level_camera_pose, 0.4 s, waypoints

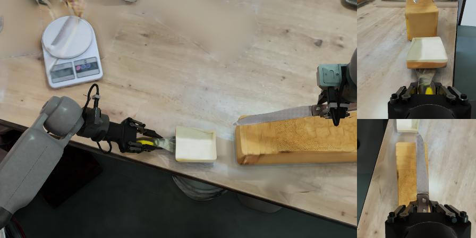R 324 940 389, -1 99 14, -1 -14 99, 27. L -53 1166 382, 82 58 -2, -3 0 -100, 32. Camera 1191, 0 93 36, 100 0 0
R581735347499599514499486599027 L487792345582558498497500400032

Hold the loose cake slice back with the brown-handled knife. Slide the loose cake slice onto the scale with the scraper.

R584734349496599514499486599000 L487790346583556498498501400000
